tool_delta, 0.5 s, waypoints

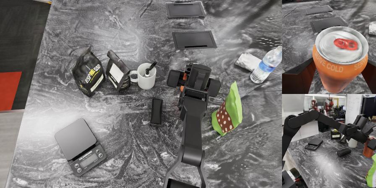R 211 629 447, 24 50 83, 96 0 -28, 62. Camera 767, 1 87 50, 100 -1 0

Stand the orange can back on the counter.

R493500525500500499486
